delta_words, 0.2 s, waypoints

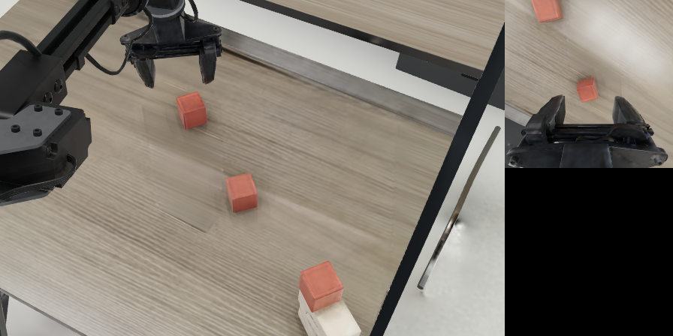R -81 488 464, 5 100 4, -100 6 -7, 51. Camera 601, 0 82 57, 100 0 0

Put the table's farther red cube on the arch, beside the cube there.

R right 3 down 19 away 15 tipnear 1 ccw 5 tipleft 1
